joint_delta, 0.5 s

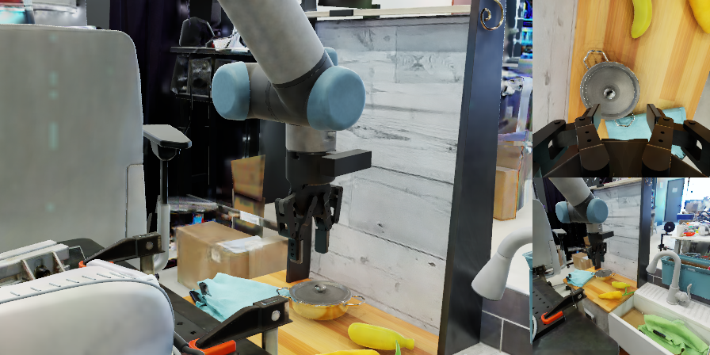R joints -179 -48 101 -142 -90 78, 617 150 109, 0 0 -100, -97 -23 0, 52. Camera 23 -600 432, 55 81 -22, 83 -57 0

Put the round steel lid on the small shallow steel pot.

R499485510505500500511
